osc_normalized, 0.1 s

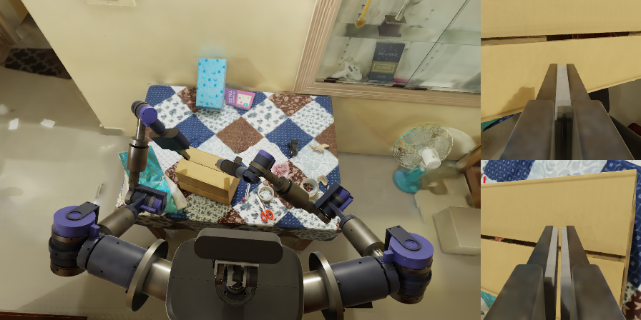R 458 70 257, 51 32 -80, -14 -89 -44, 2. L 490 255 265, -12 -47 -88, -24 -84 48, 0. Camera -133 -1 1391, 49 2 -87, 7 -100 2

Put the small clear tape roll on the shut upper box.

[0.011, -0.153, -0.027, -0.054, -0.038, 0.060, 0.67, -0.038, 0.123, 0.013, 0.038, -0.027, 0.034, 1.00]
